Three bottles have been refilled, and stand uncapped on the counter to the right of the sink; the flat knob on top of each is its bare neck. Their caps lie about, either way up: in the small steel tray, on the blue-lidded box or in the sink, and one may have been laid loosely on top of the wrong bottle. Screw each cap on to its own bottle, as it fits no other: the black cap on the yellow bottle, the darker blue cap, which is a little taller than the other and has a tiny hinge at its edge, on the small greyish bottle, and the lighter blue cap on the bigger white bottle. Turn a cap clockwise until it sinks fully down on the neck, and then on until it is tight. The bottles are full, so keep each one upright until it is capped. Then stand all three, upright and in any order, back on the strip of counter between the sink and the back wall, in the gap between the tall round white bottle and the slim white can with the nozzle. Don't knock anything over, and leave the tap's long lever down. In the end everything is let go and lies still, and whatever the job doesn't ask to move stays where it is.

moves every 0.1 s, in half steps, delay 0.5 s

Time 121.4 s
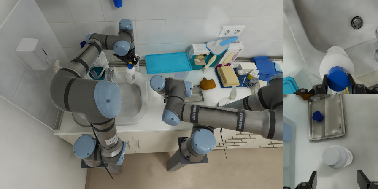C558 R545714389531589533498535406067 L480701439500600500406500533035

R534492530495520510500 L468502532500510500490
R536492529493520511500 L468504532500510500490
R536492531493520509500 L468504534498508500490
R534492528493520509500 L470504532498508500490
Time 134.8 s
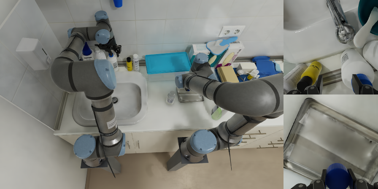C558 R586740415500600500414500449037 L451707467510599501405510528051

R487494491500484500490 L532510474499482490506
R487494491500484500490 L532510474499482490506
R485492491500484500490 L534510472499482488506
R485492489500484500490 L536510469499480488506
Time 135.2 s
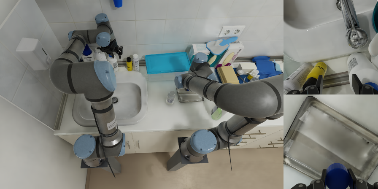C558 R584739414500600500418500443037 L455708463515599502403514520051

R485492489500484500490 L536510469497480488500
R485492489500484500490 L532510472497482490500
R485492491500484500490 L532510472497482490500
R485492491500484500490 L534510472497482490500
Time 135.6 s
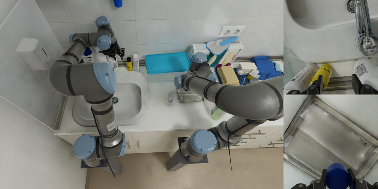C558 R583738414500600500422500438037 L459710460518598502402518513055

R485490491498484500490 L536510469497482490500
R485490489498484500490 L536510467497482488500
R485490489498484500490 L538510467497480488500
R485488491500484500490 L536510467495480488500
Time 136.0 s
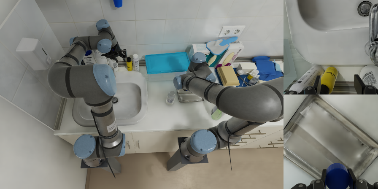C558 R581737413500600500426500433037 L463711457523597503403523504057

R485488491500484500490 L538510467495480490500
R483488491500484500490 L538510467495482490500
R485488491500486500490 L538510467495482490500
R485488491500486500490 L536510467495482490500
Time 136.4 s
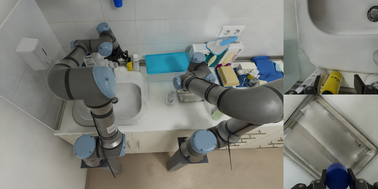C558 R580736412500600500431500428037 L467713453527596503404527497057

R485488491500486500490 L536508467495482490500
R485488491500484500490 L536508465495482490500
R487488491500486500490 L532508470495486492500
R487488491500486500490 L532508470495486492506
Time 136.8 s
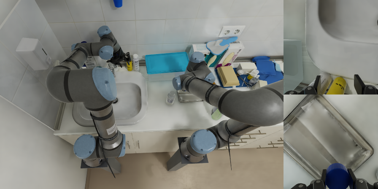C558 R578734411500600500435500424037 L472714449530595504406531488057

R485488491500488500490 L532508470493486492506
R485488491500488500490 L534508470493486492506
R485486491500486500490 L536508467493486490506
R485486491500486500490 L536508467493484490500
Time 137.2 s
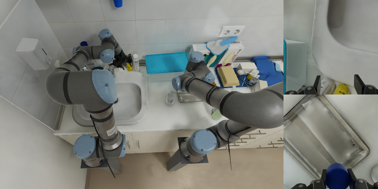C558 R576733410500600500440500420037 L476716445534594504408534480057

R485484491500486500490 L536508465493484490500
R485484493500486500490 L536508465493484492500
R488488495500490500490 L528506474496488494500
R488488495500490500490 L528506474496488494500
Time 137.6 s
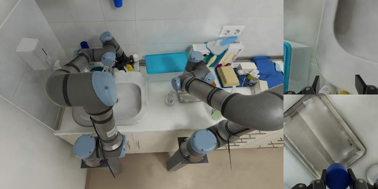C558 R575731409500600500444500417037 L480717441536593503410536474063

R487488493500490500490 L528506472496488494500
R487486493500488500490 L532506470494488494500
R485484493500488500490 L534508468493488492500
R485484493500486500490 L536508465493486492500
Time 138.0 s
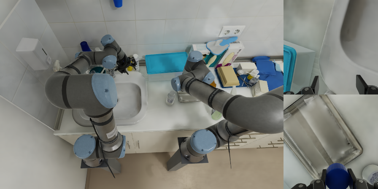C558 R573730408500600500449500414037 L484718437539592503414538467063

R485484491500486500490 L536508465493486492500
R485484491500486500490 L536508465491486493500
R487486493500488500490 L532506470494488494500
R485484493500488500490 L532506470492488495500
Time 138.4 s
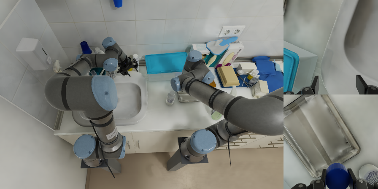C558 R572728407500600500453500412037 L487719434541591503416539462063

R485484493500488500490 L532506470491488493500
R485482491500488500490 L534508468491486493500
R483482491500486500490 L534508466491486493500
R483482491500486500490 L536508465491486493500
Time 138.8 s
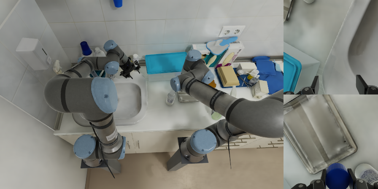C558 R570726406500600500458500409037 L491720430544590502420540456063

R483482491500486502490 L536508465491484493500
R485482491500486502490 L534508468491486493500
R483482491500486500490 L534508468491486491506
R483482489500486500490 L536508467489484491506
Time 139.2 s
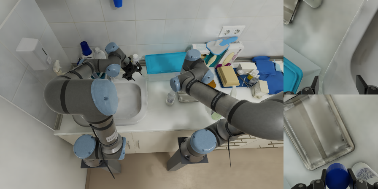C558 R568724405500600500462500407037 L495721426546589501423541450063

R483482489500484500490 L536508467489484489506
R483482489502484500490 L538508467489484489506
R483480489502484500490 L538508467489484489500
R483482491500484500490 L536508469489484491500
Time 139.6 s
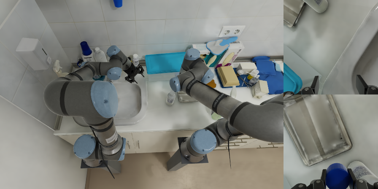C558 R567722404500600500467500405037 L499723422549587501428541444063

R483482489500484500490 L536508469487484491500
R483482489500482500490 L536508469487484489500
R481482489500482500490 L536508467487482489500
R481482489500480500490 L536510467485482487500
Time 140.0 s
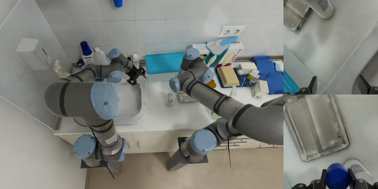C558 R565720403500600500473500404037 L503724418552585500434541438069

R481484489500480500490 L536510467485482487500
R483484489500480500490 L538510469485482487500
R483484487500480500490 L538510469483482485500
R483484487500478500490 L538512469483480485500
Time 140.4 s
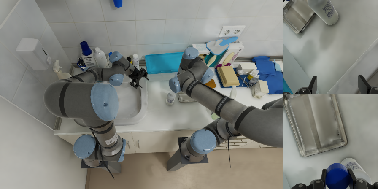C558 R563718402500600500480500402037 L507725415556583499440540431069

R481484487500478500490 L540512469483480485500
R485488489500482500490 L532510474485484487500
R485488489500480500490 L532510474483484487500
R485488489500480500490 L534510473483482485500
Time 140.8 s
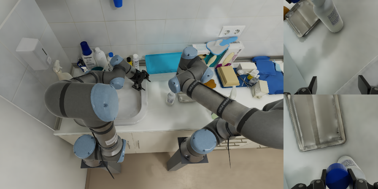C558 R561716400500600500488500401037 L512726411560580499447538424069

R483488489500478500490 L536512473481482483500
R483488489500478500490 L536512473481482483500
R483490489500476500490 L536512473479480483506
R483490487500474500490 L538512473477480482506
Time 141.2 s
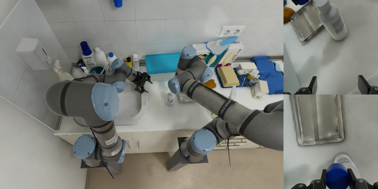C558 R559714399500600500497500400037 L516727408565576498456536418069

R483492487500474500490 L538512471475480482506
R485494489500476500490 L534510475479482483506
R487494489500476500490 L532510476479484483500
R487496489500478502490 L532510478479484483500
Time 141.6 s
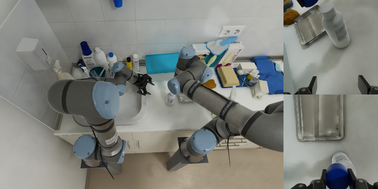C558 R557713398500600500505500400037 L520729405570572497464532412069

R489496489500478500490 L530510478479484485500
R489496489500480500490 L530510478479486485500
R491498491500482500490 L525508482483488487500
R491500491500484500490 L523508482483490487500
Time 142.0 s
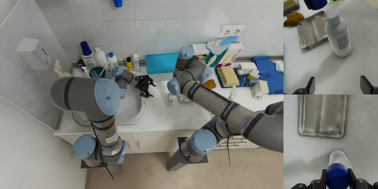C558 R555712396500600500516500401037 L524730402575566497474525407075

R493500492500486500490 L521506484485490489500
R493500492500486500490 L521506484485490489500
R495502492500488500490 L519506487487492491500
R495502492500488500490 L519506487487492491500
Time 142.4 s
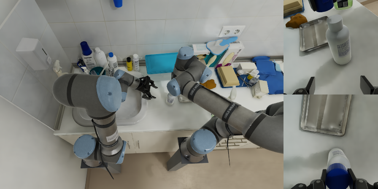C558 R554711395500600500524500403037 L528731399579561496481518404075

R495502492500490500490 L517506489489494493500
R496502494500492500490 L515504489489494493500
R498502494500492500490 L513504489491494493500
R498502494500492500490 L511504491492496495500
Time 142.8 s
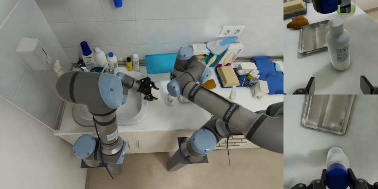C558 R553711395500600500530500405037 L530732397582557496486513402075

R498502494 L510502493494496494500
R498502496 L508502493494496496500
R498502496500496500490 L508502493494496496500
R498500496500496500490 L508502493496498496500
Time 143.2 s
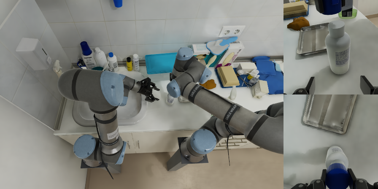C558 R552711394500600500534500406037 L532733396584554495489509401075

R498500496 L508502493496498496500
R498500496500496500490 L508502493496498496500
R498500496500496500490 L508502493496498496500
R498500498498494500490 L508502493494498496500
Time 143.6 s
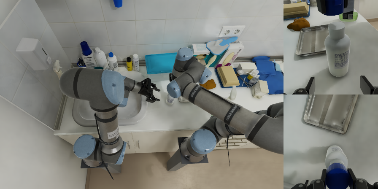C558 R552711394500600500536501407037 L533733395585553495491506401075

R500500498 L508502493494498496500
R498500498 L508502495494498496500
R498500498500496500490 L508502495496496496500
L508502495496496496500
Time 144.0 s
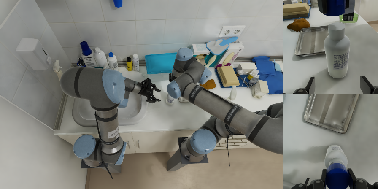C558 R552711393500600501538501407037 L534733395586551495492504400075

R498498498500496500490 L508502495496496496500
L506502496
L504500496
hold
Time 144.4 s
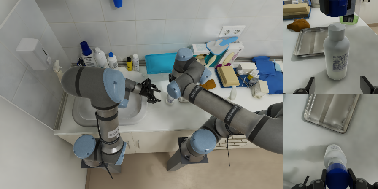C558 R552711393500600500540500408037 L535734394586550495493502400075

hold
hold
hold
hold
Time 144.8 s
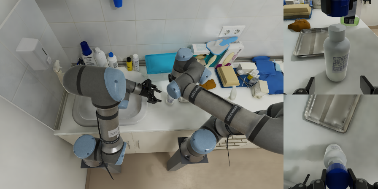C558 R551711393500600500541500409037 L536734394587549495495500400075

hold
L510506499
L520512499
L530518500
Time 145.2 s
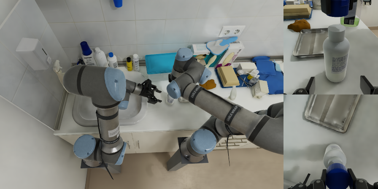C558 R551711393500600500541500409037 L536734393587549495495500400075

L538520499
L540522499
L542524499
L542524499
L538522499
L536520499
L534518500
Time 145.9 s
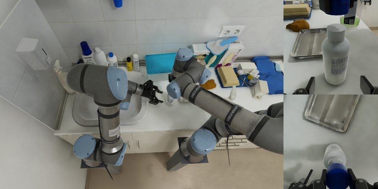C558 R551711393500600500541500409037 L540736393587549495495500400075

L530516500
L528516500
L526514500
L524514500
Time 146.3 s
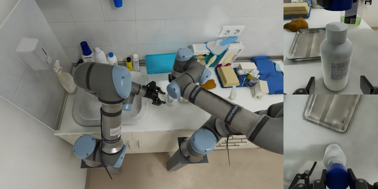C558 R551711393500600500541500409037 L544739393587549495495500400075

L522512502
L520512503
L518510503
L516508501
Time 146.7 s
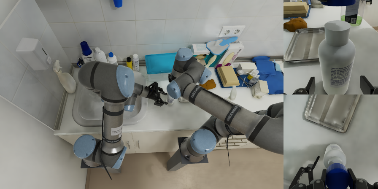C558 R551711393500600500541500409037 L548741392587549495495500400075

L514508501
L512506501
L510506501
L510506501
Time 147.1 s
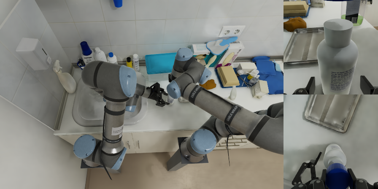C558 R551711393500600500541500409037 L551742392587549495495500400075

L508506501
L508506501
L508504501
L508504501
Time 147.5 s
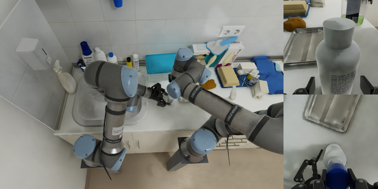C558 R551711393500600500541500409037 L552743392587549495495500400075

L508504503
L508504503
L508504503
L506504502
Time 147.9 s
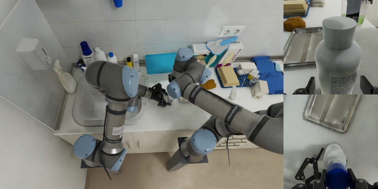C558 R551711393500600500541500409037 L553744392587549495495500400075

L506504502
L506504502
L506504502
L504502502
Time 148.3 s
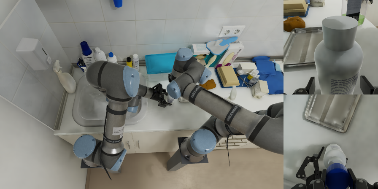C558 R551711393500600500541500409037 L554744392587549495495500400075

L504502502
hold
hold
hold
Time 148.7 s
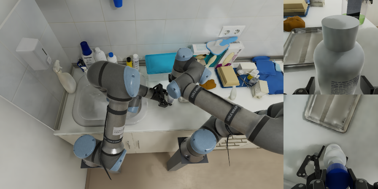C558 R551711393500600500541500409037 L555744392587549495495500400075

L500500502500500500460
L500500502500500500460
L500500500500500500460
hold
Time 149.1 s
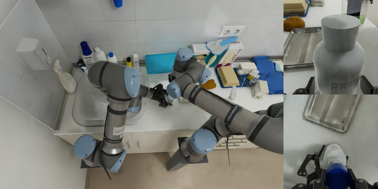C558 R551711393500600500541500409037 L556745392587549495495500400075

L498500500500500500460
L498500500500500500460
L500500500500500500460
R500508500 L500500500500500500460
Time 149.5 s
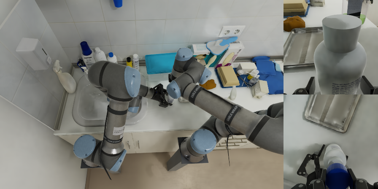C558 R551711393500600500541500409037 L556745392587549495495500400064

R500514500
R498516500
R500520500
R500520500
